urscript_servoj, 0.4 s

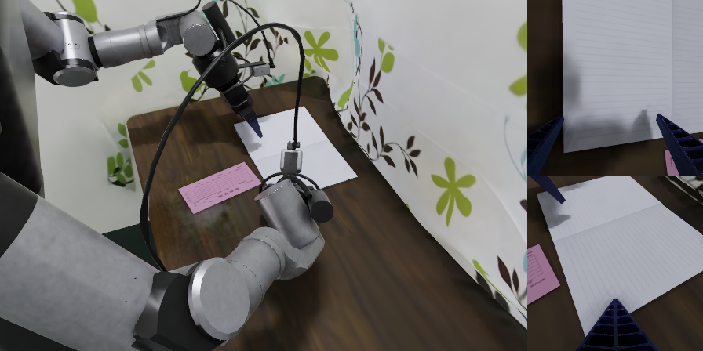R joints -43 -23 49 -60 -87 27 -147, 469 41 12, 38 73 -56, 88 -47 0, 0. L joints -25 32 -4 -82 42 71 81, 472 269 33, 42 -21 -88, -2 -97 23, 103. Camera 163 -495 702, 28 63 -72, 91 -40 0
servoj([-0.7582, -0.4051, 0.8514, -1.0541, -1.5263, 0.4751, -2.5710]) # right
rq_move(255) # right
servoj([-0.4443, 0.5612, -0.0721, -1.4270, 0.7253, 1.2363, 1.4121]) # left
rq_move(0) # left

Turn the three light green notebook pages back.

servoj([-0.7570, -0.4077, 0.8625, -1.0518, -1.5168, 0.4773, -2.5590]) # right
rq_move(254) # right
servoj([-0.4517, 0.5974, -0.0171, -1.5339, 0.8191, 1.3466, 1.3709]) # left
